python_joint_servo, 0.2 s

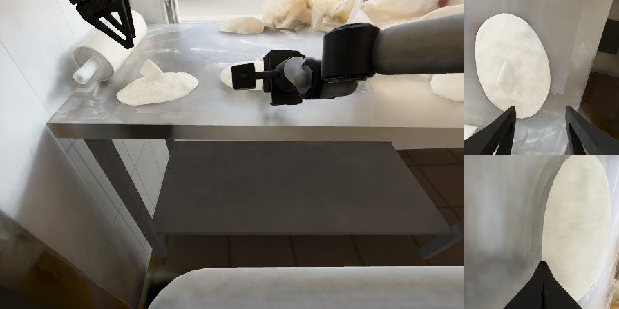R joints -87 45 -83 -117 22 43 -9, 542 -24 17, 71 28 -65, 66 6 75, 0. L joints -119 42 -106 -61 54 12 -82, 514 247 137, 7 -29 -95, -98 -21 -1, 45. Torso joints 360. Base. Camera 64 58 289, 70 0 -72, -1 -100 0
right.servo_j([-1.520, 0.786, -1.443, -2.045, 0.387, 0.744, -0.157])
right.gripper.move(0.000)
left.servo_j([-2.074, 0.737, -1.842, -1.057, 0.945, 0.211, -1.429])
left.gripper.move(0.045)
torso.move(0.360)
base.move(0.000, 0.000, 0.000)

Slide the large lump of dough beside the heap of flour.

right.servo_j([-1.505, 0.739, -1.421, -1.979, 0.371, 0.732, -0.183])
left.servo_j([-2.076, 0.738, -1.842, -1.057, 0.945, 0.211, -1.429])
left.gripper.move(0.046)
